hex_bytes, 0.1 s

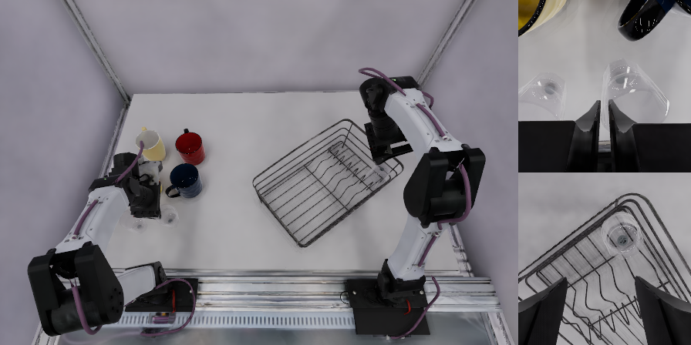R 327 703 479, 45 89 3, 2 3 -100, 70. L -322 789 324, 5 95 30, 100 -4 -2, 7. Camera 858, -2 86 50, 100 3 0

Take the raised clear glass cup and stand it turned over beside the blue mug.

7F67FA8237E481D80B3107FE7FF804800800800FFF
